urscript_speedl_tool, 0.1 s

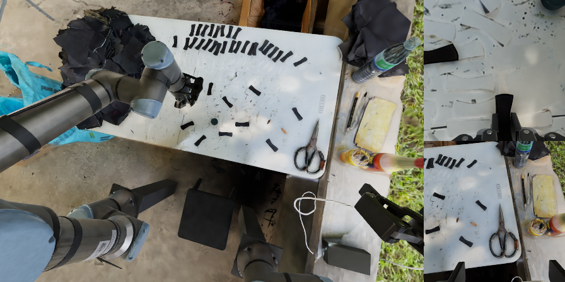R 257 320 -63, 15 89 43, 95 0 -32, 88. L -199 697 258, -1 100 -3, -30 -3 -95, 17. Camera 724, -13 99 10, 99 13 0

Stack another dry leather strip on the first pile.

speedl(in_tool([0.000, 0.000, 0.000, 0.00, 0.00, 0.00]), a=5) # right
rq_move(0) # right
speedl(in_tool([0.000, 0.000, 0.000, 0.00, 0.00, 0.00]), a=5) # left
rq_move(225) # left
